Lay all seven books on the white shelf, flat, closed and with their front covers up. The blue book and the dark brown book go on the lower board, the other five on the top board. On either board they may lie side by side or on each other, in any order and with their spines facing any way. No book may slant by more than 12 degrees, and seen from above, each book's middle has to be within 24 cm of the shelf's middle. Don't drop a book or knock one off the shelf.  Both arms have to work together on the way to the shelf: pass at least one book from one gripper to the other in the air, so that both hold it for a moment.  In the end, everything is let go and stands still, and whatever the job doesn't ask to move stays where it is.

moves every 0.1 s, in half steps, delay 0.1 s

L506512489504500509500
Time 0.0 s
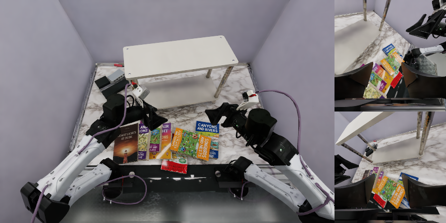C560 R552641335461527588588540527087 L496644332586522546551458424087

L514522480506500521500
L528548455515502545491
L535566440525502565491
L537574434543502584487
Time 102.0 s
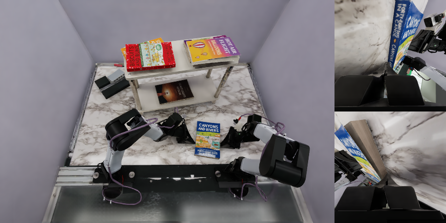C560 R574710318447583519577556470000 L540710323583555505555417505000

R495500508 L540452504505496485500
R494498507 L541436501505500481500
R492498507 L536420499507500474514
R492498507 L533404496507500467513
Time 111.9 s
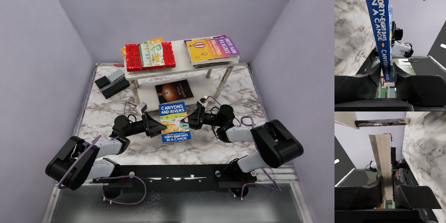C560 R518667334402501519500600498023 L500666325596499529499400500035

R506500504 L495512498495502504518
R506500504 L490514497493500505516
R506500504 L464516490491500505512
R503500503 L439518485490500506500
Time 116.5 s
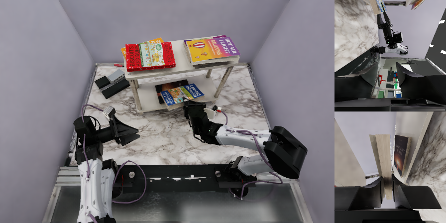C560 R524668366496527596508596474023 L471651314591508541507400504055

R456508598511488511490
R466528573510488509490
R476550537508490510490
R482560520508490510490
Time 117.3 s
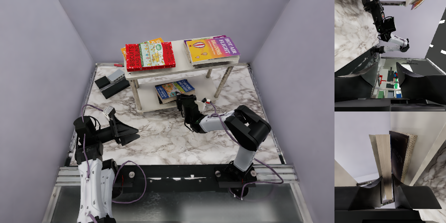C560 R517682383492525596506597475023 L471651314591508541507400504055

R506520500482496503516
R506520500474496499507
R507518495469498497512
R509514490467498498505
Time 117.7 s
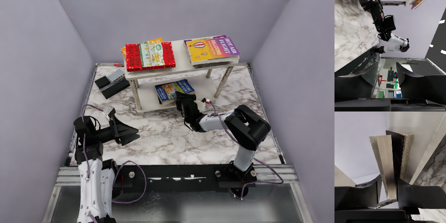C560 R516683384491530595506595470039 L471651314591508541507400504055

R511516485467498498507
R513526478464496497500
R513538467469496497500
R515542460475496497500
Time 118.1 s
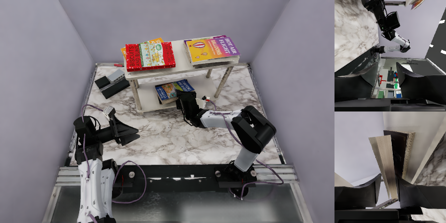C560 R516682383492540591505592461046 L471651314591508541507400504055

R515534449482496498500
R517530438486498497500
R520520419488496496500
R520510407488496496500
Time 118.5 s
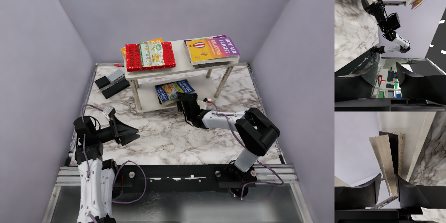C560 R518683379491544589504590456046 L471651314591508541507400504055

R526494396490496495500
R536488388491496493500
R547498372486494486500
R553510366484490480500
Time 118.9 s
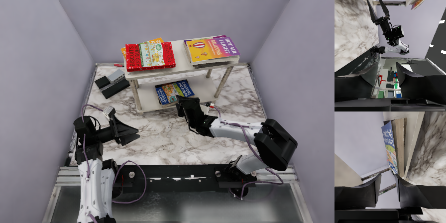C560 R517672366484540590500591460046 L471651314591508541507400504055

R552526384482492477500
R549544406482494475500
R544570442480498471500
R538590466480500469500
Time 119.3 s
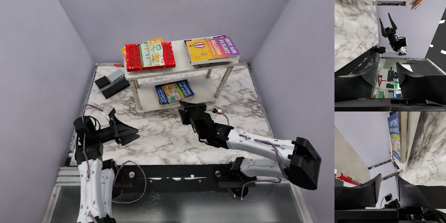C560 R519661350478537590499592461046 L471651314591508541507400504055

R534592478480502471500
R530584482483502472500
R528578483484502476500
R526576484486500475500
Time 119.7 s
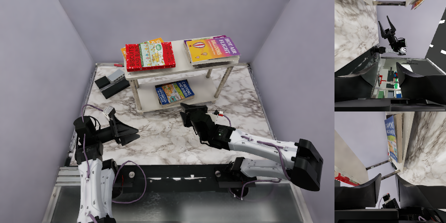C560 R521663349479541589502591459046 L471651314591508541507400503055

R522566485488500479500
R513546491490500485500
R505522496495500491500
R499510498
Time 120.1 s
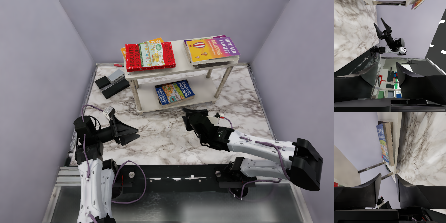C560 R524672347484547587510588454046 L471651314591508541507400503055

hold
R498496501
R499494503
R499494503
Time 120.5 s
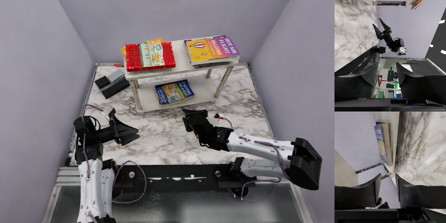C560 R524673347484548586511588453046 L471651314591508541507400503055

R499494503
R499496503
R499496503
R499494503
R499496503
R499496503
R499496503
R499496503
R499496503
R499496503
R499496503
R498496501
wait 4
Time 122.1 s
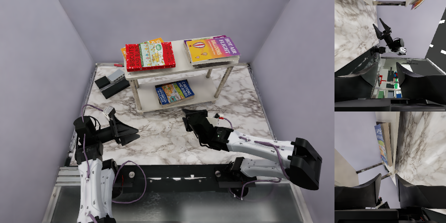C560 R524673347484548586511588453046 L471651314591508541507400503055

hold
hold
hold
hold
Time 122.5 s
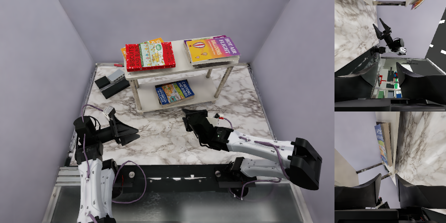C560 R524673347484548586511588453046 L471651314591508541507400503055

hold
hold
hold
hold
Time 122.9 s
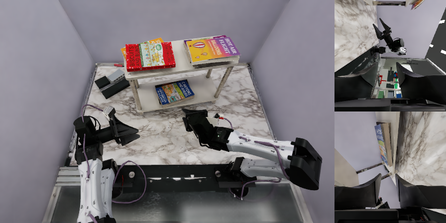C560 R524673347484548586511588453046 L471651314591508541507400503055

done
